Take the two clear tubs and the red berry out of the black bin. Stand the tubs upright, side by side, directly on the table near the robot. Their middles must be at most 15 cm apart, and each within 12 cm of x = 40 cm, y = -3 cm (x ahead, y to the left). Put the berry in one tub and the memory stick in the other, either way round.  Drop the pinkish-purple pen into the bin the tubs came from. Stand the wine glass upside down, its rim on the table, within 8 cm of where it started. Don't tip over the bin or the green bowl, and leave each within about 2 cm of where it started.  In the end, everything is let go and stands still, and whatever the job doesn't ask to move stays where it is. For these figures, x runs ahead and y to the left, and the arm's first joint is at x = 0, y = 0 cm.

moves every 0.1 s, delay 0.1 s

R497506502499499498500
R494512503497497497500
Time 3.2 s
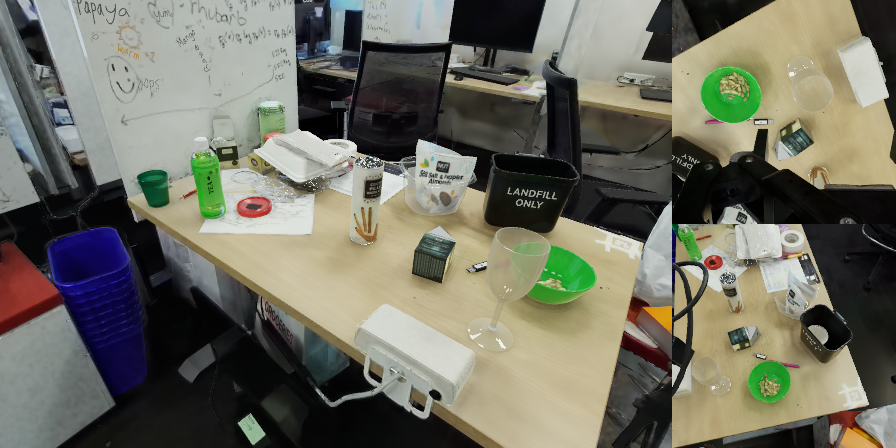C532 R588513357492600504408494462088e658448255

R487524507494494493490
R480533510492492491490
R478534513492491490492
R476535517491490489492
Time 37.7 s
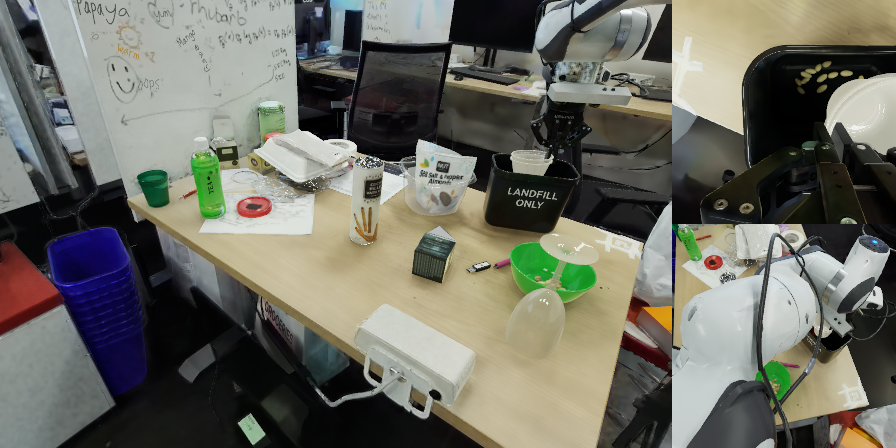C532 R630583462499600495404500527008e625481350

R492427488508504507492
R492443474506509504492
R492460462504514502492
R491474458503516501492
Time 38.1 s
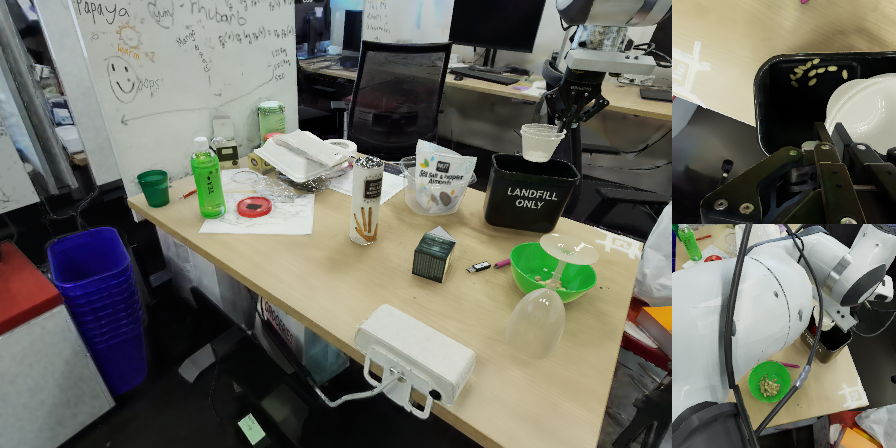C532 R630570457497600499406497533008e625471342

R492484454502517499492
R493486453502518498492
R495486452502519497492
R490486453503519497492
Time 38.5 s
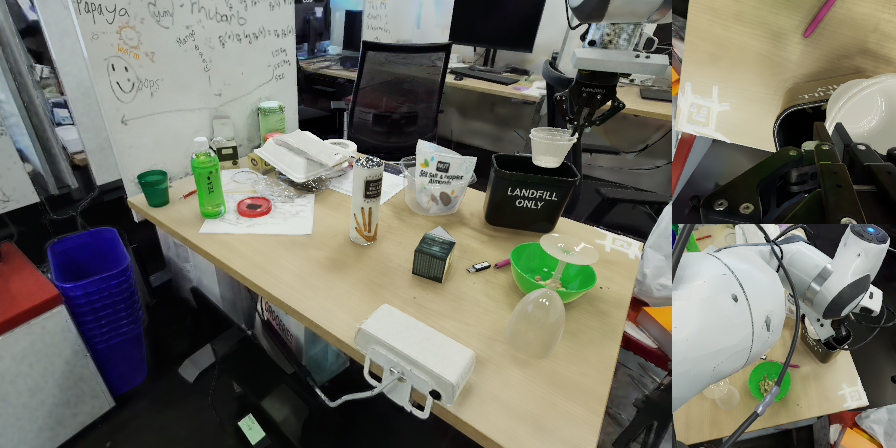C532 R629570442500600497413501548008e623461332

R485486454503520498492
R483486461504519499492
R475488467505519500492
R469489472505519501492
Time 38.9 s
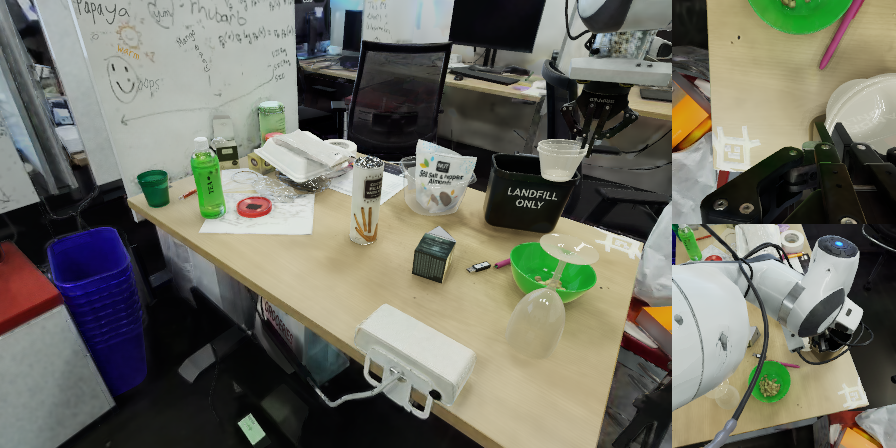C532 R626572428504600496423505563008e623454322

R466490477505518501492
R461491483506517501492
R458492488507517502492
R456493491507517502492
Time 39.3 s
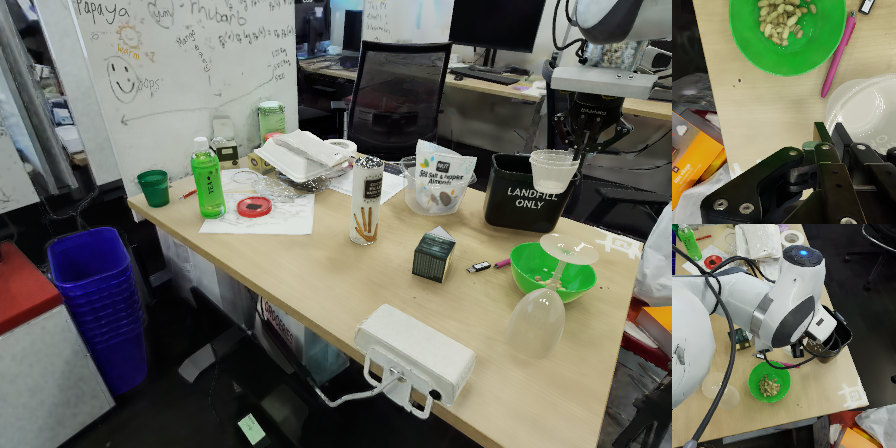C532 R615575419504600497434505575008e622451316

R465490497506513502492
R465490498506513502492
R462490499506514503492
R457491497506516503492
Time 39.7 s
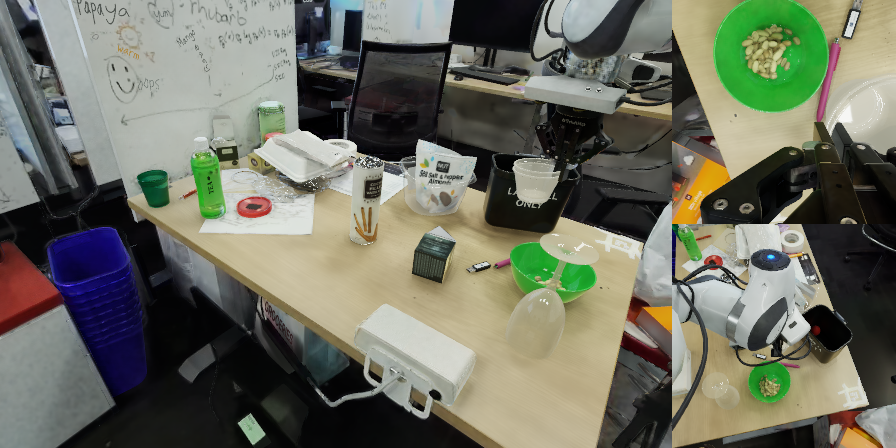C532 R605577413504600499444503583008e620450313

R463490500506513503492
R461491497506513503492
R459492495506514503492
R455493492506516503492
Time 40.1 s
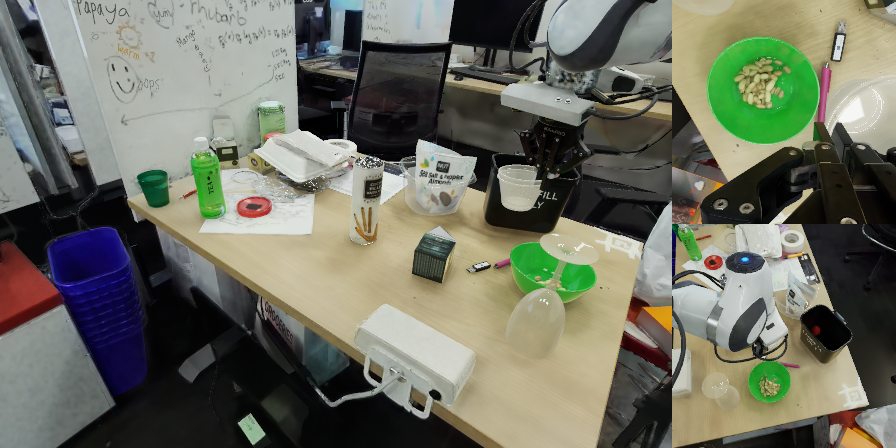C532 R595580409504600501455501589008e618450311

R463490497505513503492
R464492493505513504492e504496493
R466493490505514504492e505496492
R464495485505516504492
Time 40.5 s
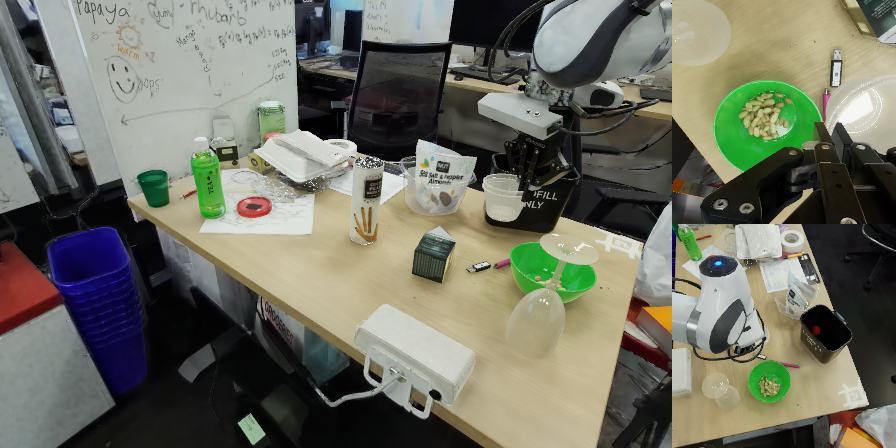C532 R585584402504600503468499595008e616450309

R471491491505512504492
R472491487504512504492
R472492483504513504492
R470494477504514504492
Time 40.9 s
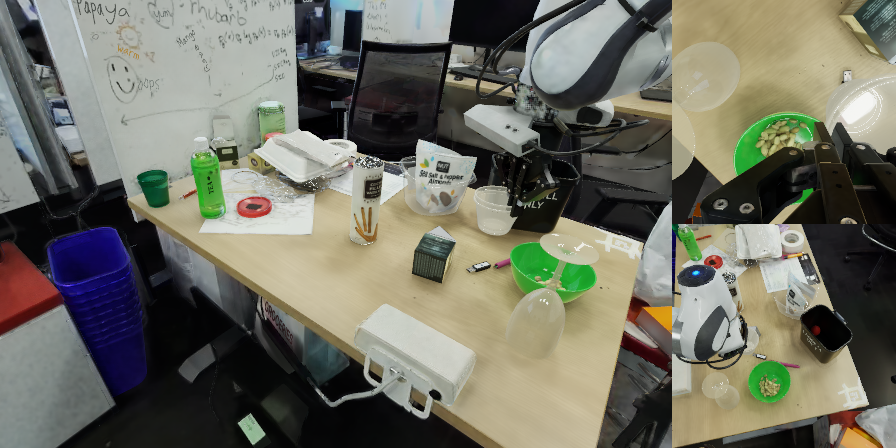C532 R580587395504600504478497597008e615449307

R473492484504512504492
R472493481504512504492
R472494480504513504492
R470496476503514504492
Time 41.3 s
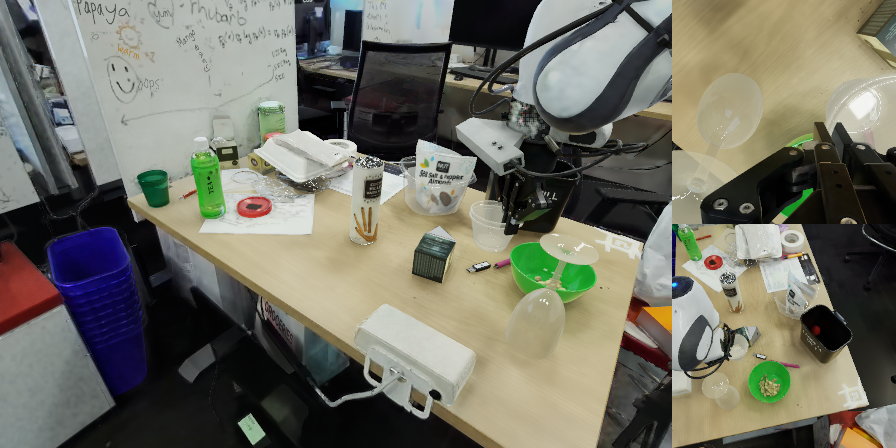C532 R574590385504600504488496599008e615449305

R473493482503512504492
R472494481503512504492
R471494480504513505492
R468496476504515505492
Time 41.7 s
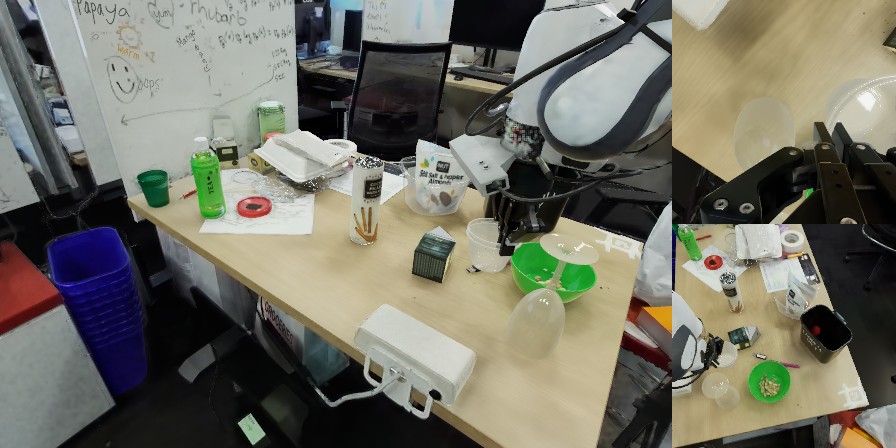C532 R569594374505600504501496600008e614448302

R471494483503512505492
R471498483503512504492
R470502484503512504492
R471504486503512504492
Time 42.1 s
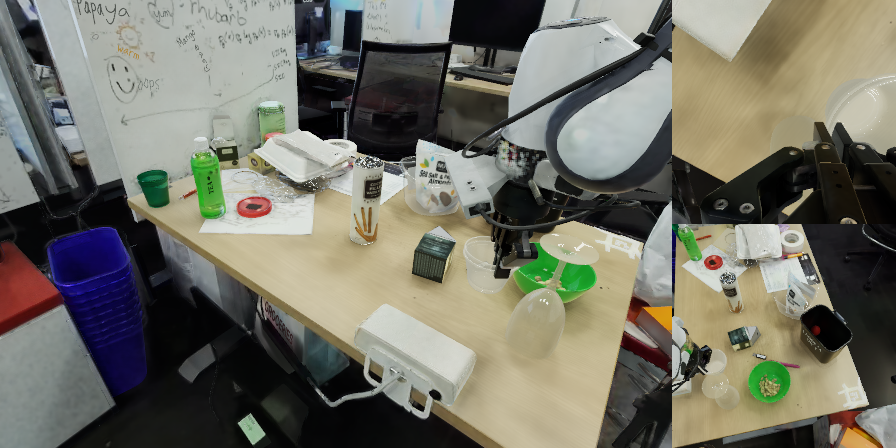C532 R565597365505600504510495599008e612448300

R472515490503510504492
R473524496503509504492
R476523504503508504492
R478525510502506503492
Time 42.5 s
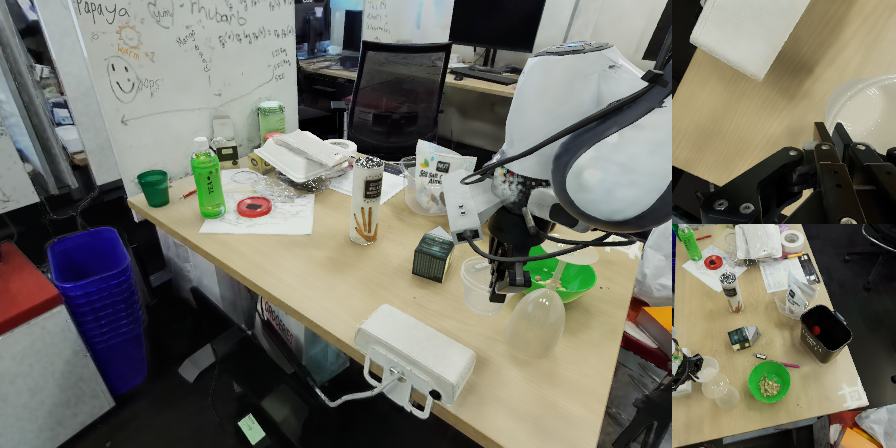C532 R562604358504600505516494599008e608450300

R479524514502505503492
R478521517502504504492
R478518519502503504492
R477511521502502504492
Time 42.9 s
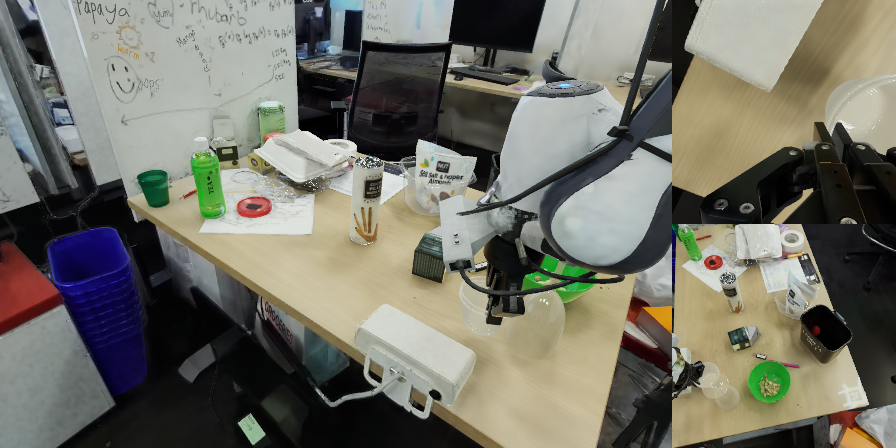C532 R563613356505600506519493598008e601454302

R477508521501501504492
R477506520501501504492
R477505519501501504492
R478505518501501504492
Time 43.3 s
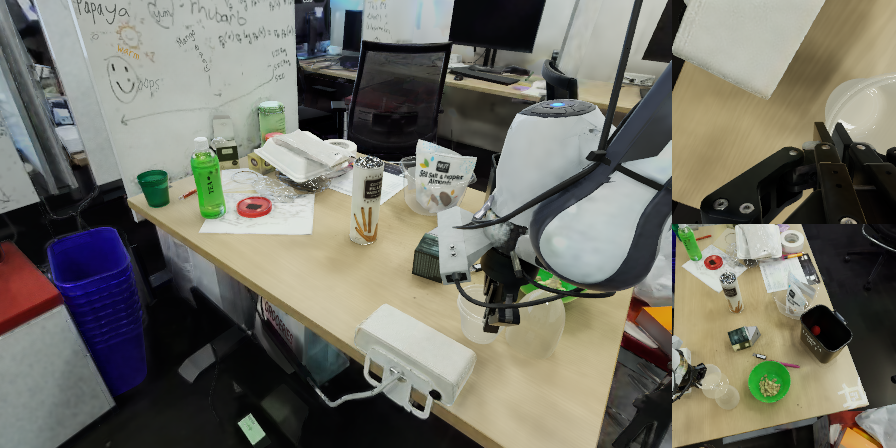C532 R563616357505600506520493598008e598457304

R478505518501500504492
R478504518501500504492
R478504518501501504492
R478501518501501504492
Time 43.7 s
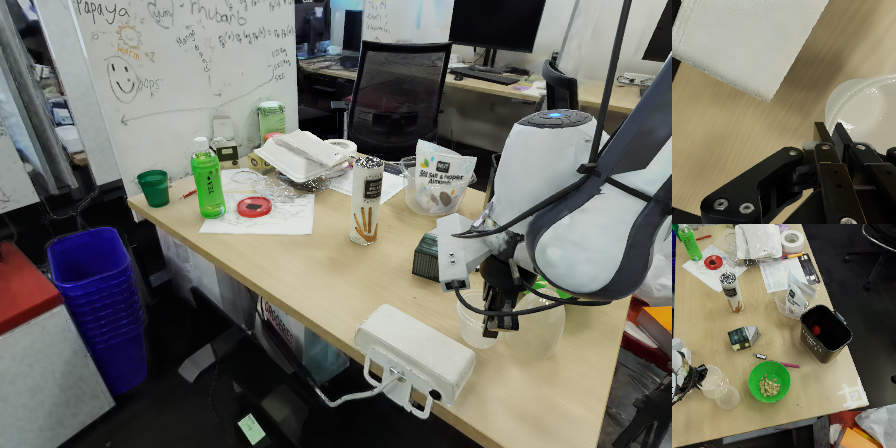C532 R563619357505600506519494598008e596458305

R478499518501501504492
R478499518501501504492
R478499518501500504492
R478499518501500504492
R480499517501500503492
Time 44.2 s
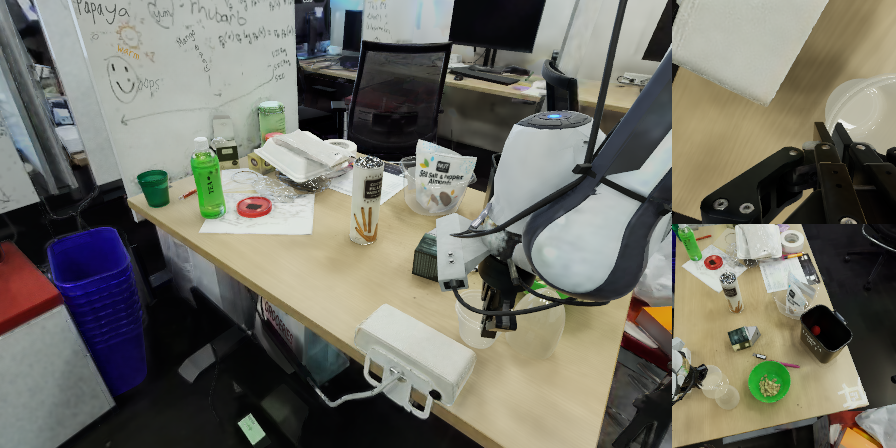C532 R561619358504600506520494598008e596459306

R484499513501500503525
R489498508501500502525
R494498503501500501524
R498497500500500500516
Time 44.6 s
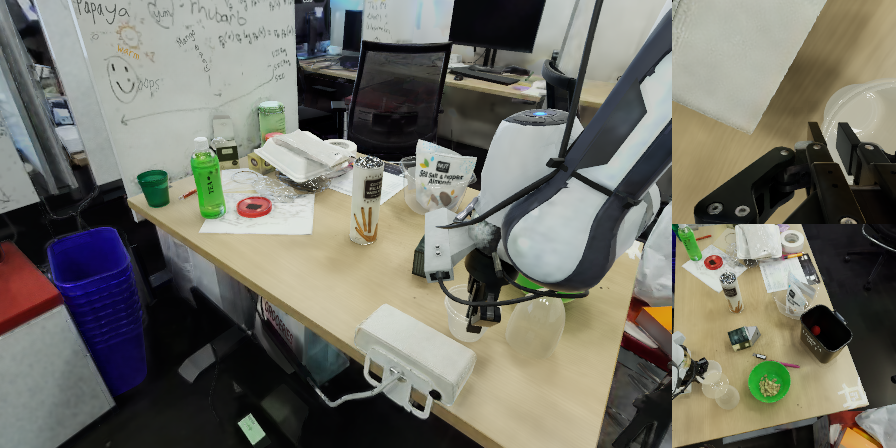C532 R557619362502600507520493598026e595460308

R500497498500500500506
R501497498
R502497497
R502497497
R502497497
R502497497
R502497497
R502497498
R502497498
